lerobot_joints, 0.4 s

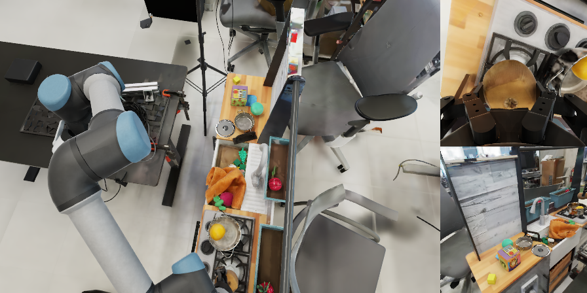R joints -228 -28 54 -113 -78 110, 687 -478 245, 12 18 -98, -38 92 12, 63. Camera 638 -343 1190, -7 36 -93, 98 20 0
{"j1.pos": -227.7, "j2.pos": -27.9, "j3.pos": 53.7, "j4.pos": -112.8, "j5.pos": -77.9, "j6.pos": 109.9, "grip.pos": 74}

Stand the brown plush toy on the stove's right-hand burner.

{"j1.pos": -227.4, "j2.pos": -23.9, "j3.pos": 49.4, "j4.pos": -112.6, "j5.pos": -77.9, "j6.pos": 110.1, "grip.pos": 28}
